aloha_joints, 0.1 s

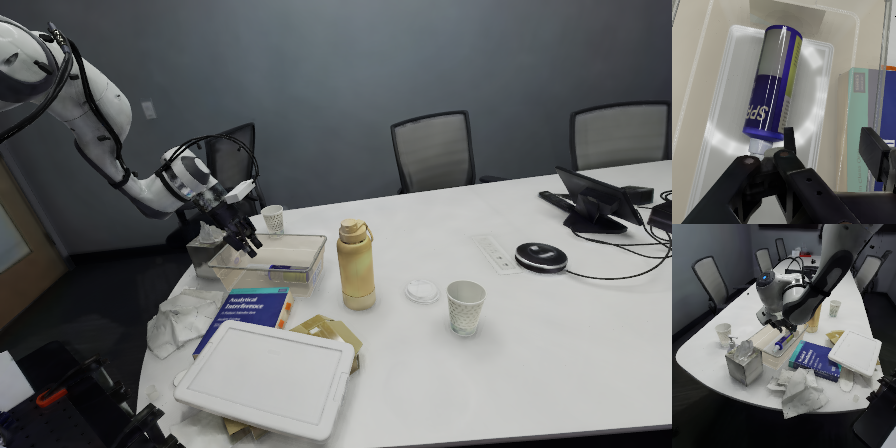R joints 27 49 -10 -96 -37 139 -72, 657 138 147, 20 -45 -87, -86 -50 6, 52. Camera 141 -562 628, 71 54 -46, 56 -82 -11
[0.474, 0.857, -0.166, -1.675, -0.641, 2.432, -1.258, 0.59]

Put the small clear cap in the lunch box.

[0.399, 0.660, -0.107, -1.962, -0.650, 2.546, -1.406, 0.60]
